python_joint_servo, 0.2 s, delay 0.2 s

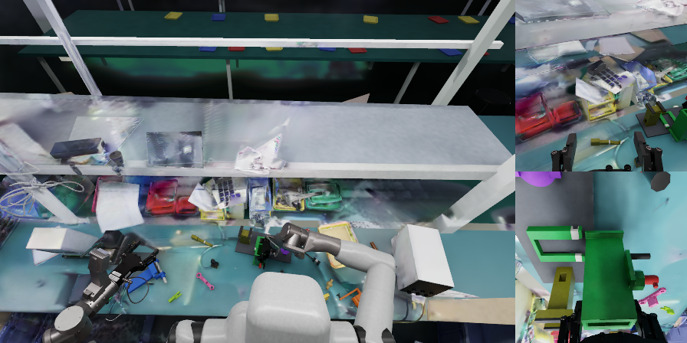R joints 66 31 -78 -106 -132 -65 -22, 359 47 127, 10 48 -87, -98 19 0, 57. L joints 64 28 -92 -127 -64 36 -58, 261 436 386, 89 -37 -28, -38 -93 3, 70. Camera -52 57 1192, 63 0 -77, 2 -100 1
right.servo_j([1.143, 0.544, -1.368, -1.851, -2.298, -1.141, -0.388])
right.gripper.move(0.057)
left.servo_j([1.113, 0.493, -1.608, -2.216, -1.114, 0.620, -1.010])
left.gripper.move(0.070)

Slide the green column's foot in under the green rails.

right.servo_j([1.240, 0.551, -1.466, -1.816, -2.188, -1.074, -0.339])
right.gripper.move(0.016)
